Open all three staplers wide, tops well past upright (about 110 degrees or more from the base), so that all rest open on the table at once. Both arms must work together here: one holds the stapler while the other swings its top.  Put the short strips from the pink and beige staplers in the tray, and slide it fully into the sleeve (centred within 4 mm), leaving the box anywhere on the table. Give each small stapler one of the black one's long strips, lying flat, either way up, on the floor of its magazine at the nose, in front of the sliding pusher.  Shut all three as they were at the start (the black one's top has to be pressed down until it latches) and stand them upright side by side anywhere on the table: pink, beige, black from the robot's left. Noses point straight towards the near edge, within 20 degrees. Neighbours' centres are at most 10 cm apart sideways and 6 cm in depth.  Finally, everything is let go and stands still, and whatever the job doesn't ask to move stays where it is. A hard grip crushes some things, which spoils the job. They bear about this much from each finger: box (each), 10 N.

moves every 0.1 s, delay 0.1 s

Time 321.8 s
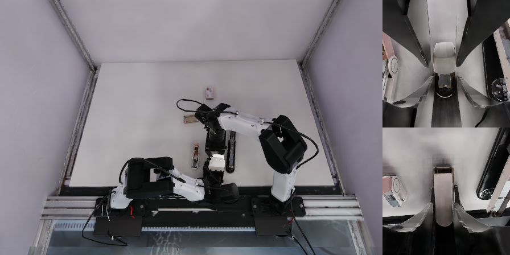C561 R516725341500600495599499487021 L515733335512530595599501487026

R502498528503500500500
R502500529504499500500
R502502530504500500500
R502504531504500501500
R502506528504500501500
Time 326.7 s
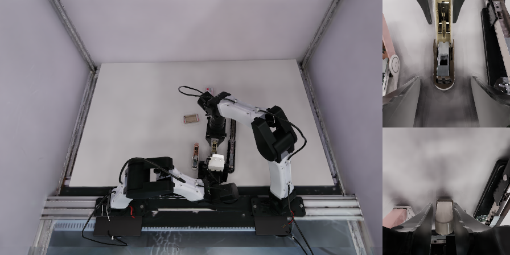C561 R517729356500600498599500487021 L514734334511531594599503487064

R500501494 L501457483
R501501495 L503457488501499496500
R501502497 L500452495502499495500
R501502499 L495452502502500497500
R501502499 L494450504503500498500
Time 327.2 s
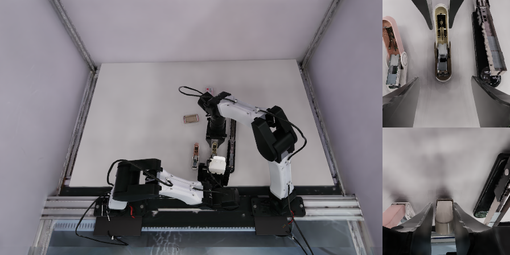C561 R517728354499600495599500487021 L514723329514533593599502484064

R501502499 L493445508503502498500
L492446511503504500500
L491447514502505501500
L492463514502504502500
L489469520502506502495
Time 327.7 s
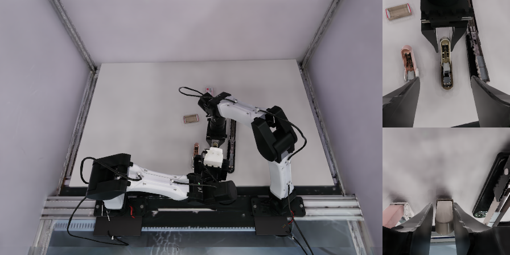C561 R517729354500600495599499487021 L512702330520531593598498479064

L487473524502510502495
L484470527502513501500
L485465532502517497500
L487467535503521496500
L491479529503519497500
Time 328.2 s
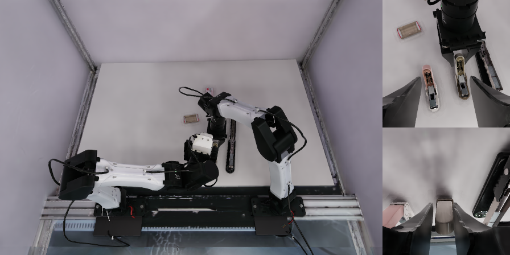C561 R517729354500600495599499487021 L504695338529532590595501469060

L493486530503522498500
L495489529504525498500
L495492526503522497500
L493488527504524496500
L496485526505527494500
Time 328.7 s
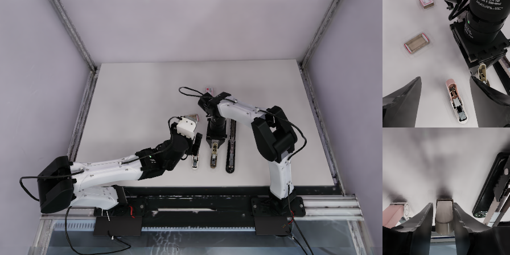C561 R517729354500600495599499487021 L494694351547534581586501449060

L497487523505524495500
R500500500500500500535 L494486525506526495500
R500500500500500500535 L496484523506529495500
R500500500500500500525 L498485520506526494500
R500495499 L493485524507526495500
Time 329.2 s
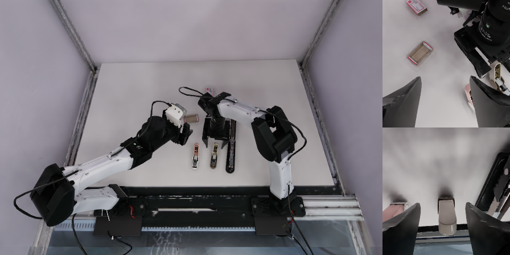C561 R517729354500600495599499487055 L484694363563535569574498433060

R500489499 L496485523507530495500
R500488499 L499485521507527495500
R498486490495500501500 L493481529509527494500
R496484482491500502500 L494480527510530494500
R495485482491501502500 L496481524509527495500
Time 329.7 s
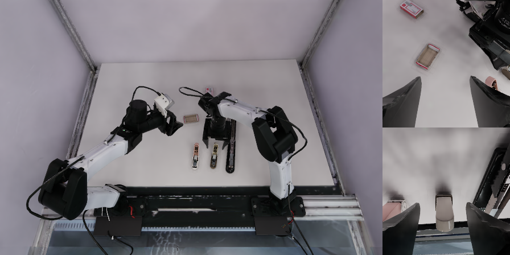C561 R518728352501600492599498487055 L479696371577534553558495419060

R494486482491501503500 L490492526508525496500
R494487483491501503500 L490501521507527496500
R493488485492501503500 L490505521507525496500
R493489489494501503500 L487516521506521497500
R493490493496501502500 L491523514506519497500
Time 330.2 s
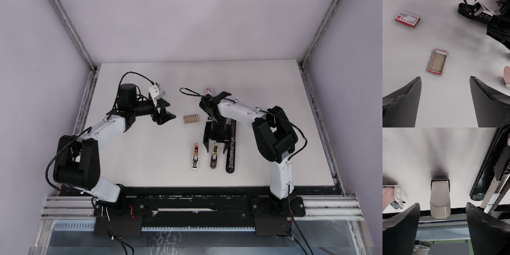C561 R518725346499598481599498487055 L472699382589531533536495407060

R493492496 L494522511506517496500
R493492498 L494527512506514496500
R493493499 L494529512506511496500
R494493499 L495525512507510496500
R494495499 L496523512507508496500
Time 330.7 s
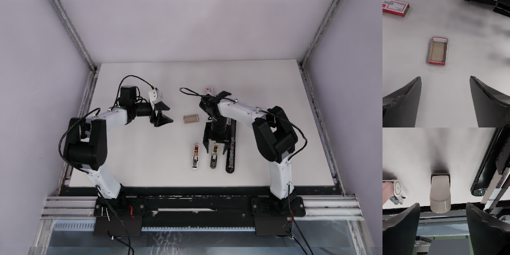C561 R517724346498598480599499486055 L470714384593532520523494403060

R497497498 L496517513508507495500
R499499498 L496513513508506495500
L496509514508506495500
L497505514508505495500
L497502513508504495500
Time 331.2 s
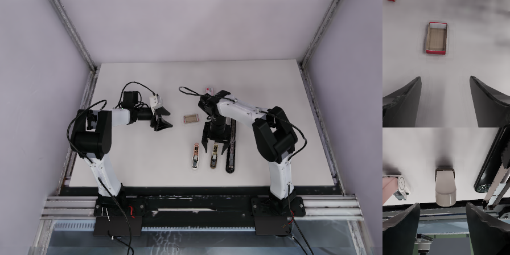C561 R516723345497598479599500486055 L469722385594531516519494402060

L497501511506504495500
L497502511506504495500
L497503511505504496500
L497503510505503496500
L497502509504503496500
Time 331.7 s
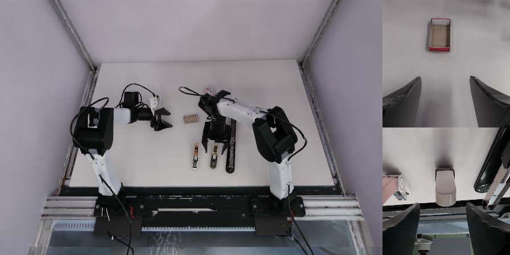C561 R516723345498598479599500486055 L468725387594531515517497401060

L497500507503503495500
L498498507503503495500
L498496507503502495500
L498495507503502495500
L498495507503502495500
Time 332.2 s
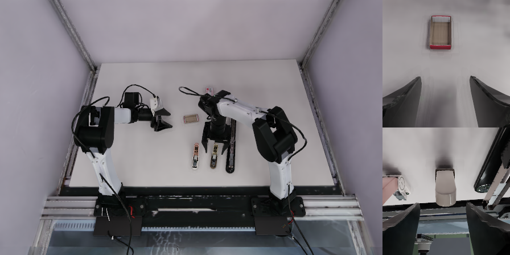C561 R516723345498598479599500486055 L468727387594531514516498401060

L498495507503502495500
L498495506503502496500
L500496505503501497500
L501497503
L501498501
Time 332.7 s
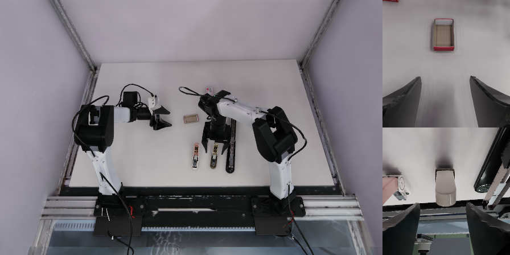C561 R516723345497598479599500486055 L468726389595526514514500401060

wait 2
L500502499
L500502499
L500502499
L500502499
L500502499
L500502499
L500502499
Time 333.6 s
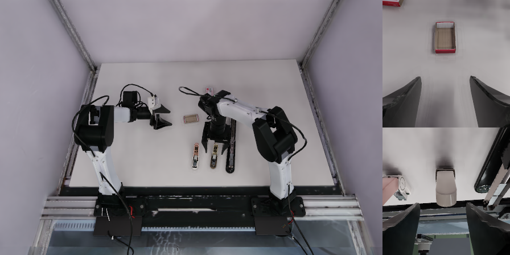C561 R516723345497598479599500486055 L468725389596526514514501401060

R501508500497501500500 L500502499
R502516499494502501500 L500502499
R502522498491502501500
R502526496489502501500 L500502499
R503526496489502501500 L500502499
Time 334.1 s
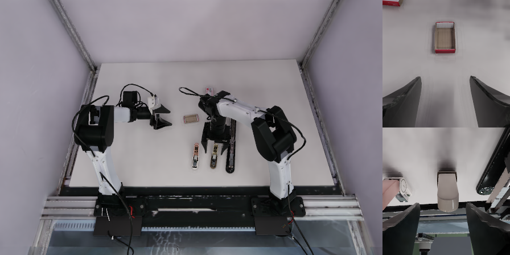C561 R516725345496597477599500485055 L468725389596526514514500401060

R502520496491502501500 L500502499
R501515496492501502500 L500502499
R501514496493501502500
R501515496493501501500
R502516496492501501500
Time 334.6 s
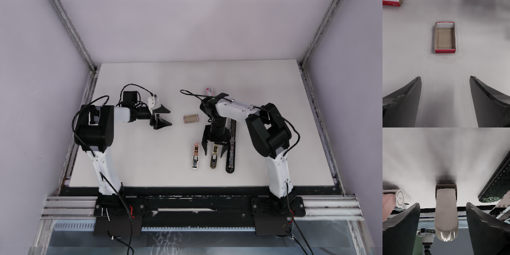C561 R516731345495595471599500483055 L468725389596526514514501401060

R502517496492501501500
R502514496493501501500
R502510497494501501500
R502507496495500500500
R503506496496500500500
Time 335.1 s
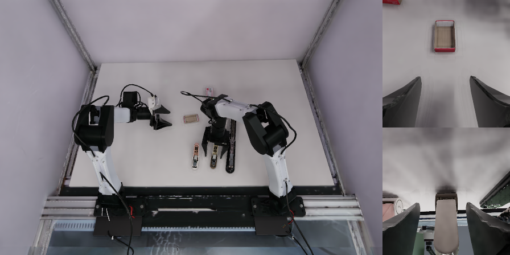C561 R516734345494594467598500482055 L468726389596526514514500401060

R503506496496500500500
R503506496496500500500
R503505497496500500500
R502504497497500499500
R501501498
R500499498
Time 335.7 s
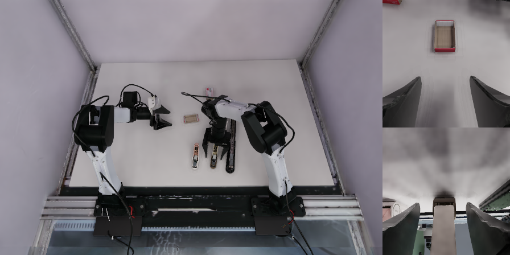C561 R516736344494593464598500482055 L468726389595526514514500401060

R500498499
R500498499
R500498499
R500498499
hold
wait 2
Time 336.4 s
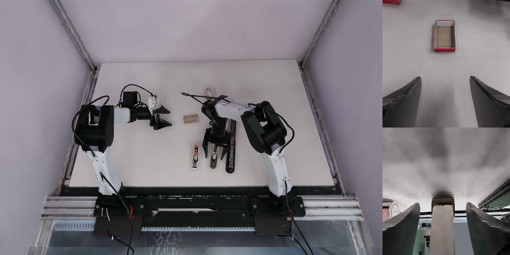C561 R517735344494593463598499482055 L468726389595526514514500401060

hold
hold
R500499501501500501460
R500499502501500501460
R500500501501500501460
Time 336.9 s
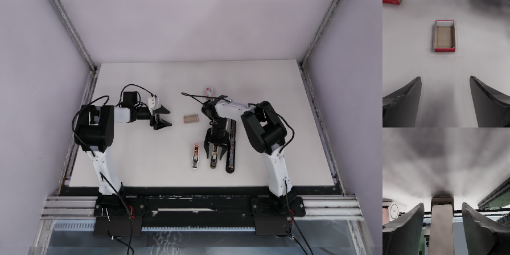C561 R517735343494593463598499482035 L468726389595526514514500401060

R499500501501500501475
R499500501501500501475
R499500501501500501475
R499491501
R499482501
R497465503503499501490
R496448505505498501490
R493429512510497502490
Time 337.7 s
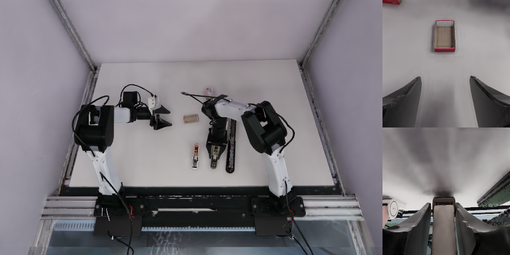C561 R516731344494593463598499482026 L468726389595526514514500401060

R494419515514497501490
R494424519519495500490
R495433520521494498490
R494453523524493497490
R494467528526494497490
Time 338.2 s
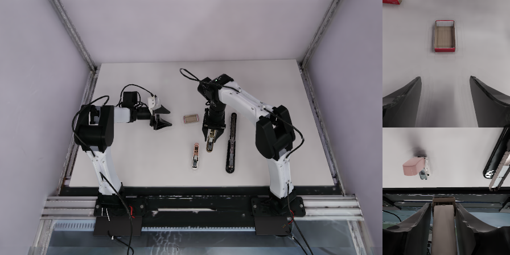C561 R511707353489598483599509486026 L468726389595526514514500401060

R493480532528494497490
R490485537531493499490
R486487544534493501490
R483486548536493503490
R483488548536493503490
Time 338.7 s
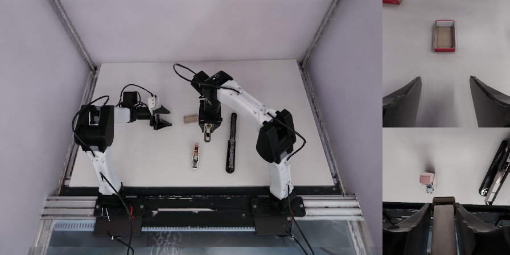C561 R508703361492599508600509497026 L468726389595526514514500401060

R482490549536493502490
R480489551537494503490
R479487552538494504490
R478484553539494505490
R477480555540494505490
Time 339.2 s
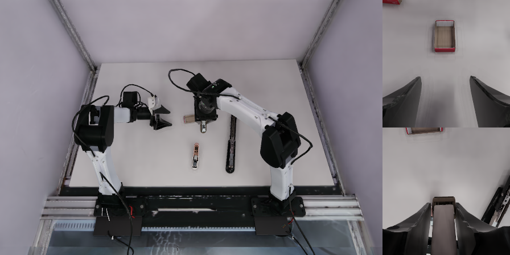C561 R504705374488591540599508511026 L468726389595526514514500401060

R475477556541494506490
R474477557542494506490
R474481556542495507490
R474482556542495508490
R476485552539496508490
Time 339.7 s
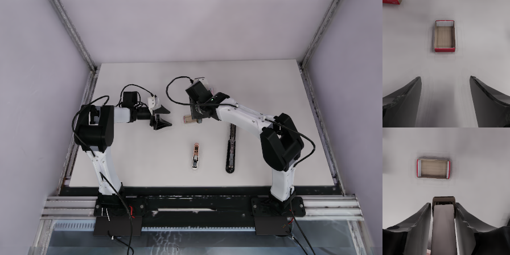C561 R499711387481573565597504524026 L468726389595526514514500401060

R478485546534498509490
R481486540529499508490
R484491534524500507490
R488494528519501505490
R491495524516502505490
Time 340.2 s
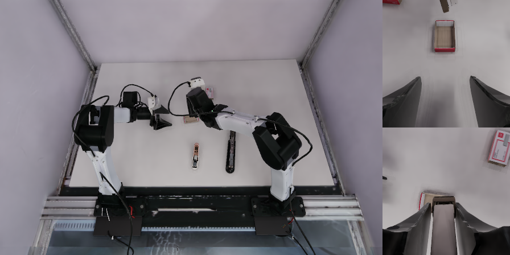C561 R495713396474555579595501531026 L468726389595526514515500401060

R492494521515503505490
R493494519514503505490
R495496518513503504490
R495497517512503504490
R495496517511503504490
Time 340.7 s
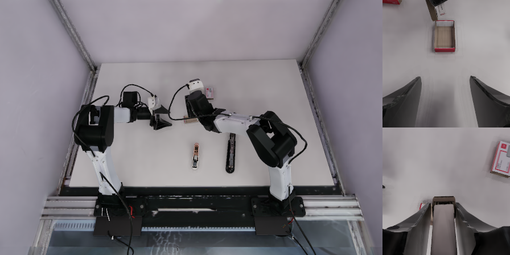C561 R493716399472549582595500532026 L468726389595526514515500401060

R496494515510503504490
R497491513509504504490
R499490512509504504490
R499490512508504504490
R499491511508504503490
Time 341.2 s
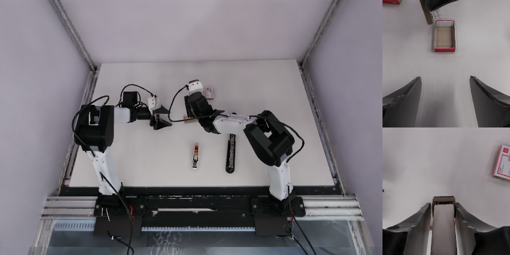C561 R493716400471547583594500533026 L468726389595526514515500401060

R499491511507504503490
R499492510506503503490
R499492507505502503490
R498492505504501503490
R498494503503501502490
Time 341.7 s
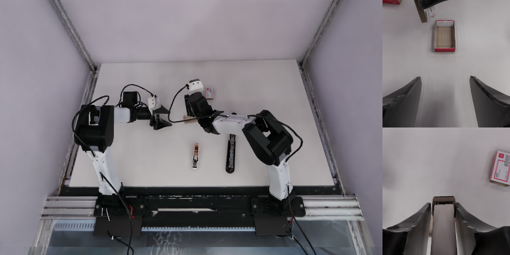C561 R493715402473543586595500530026 L468726389595526514515500401060

R499497501
hold
hold
R499502498
R499502498
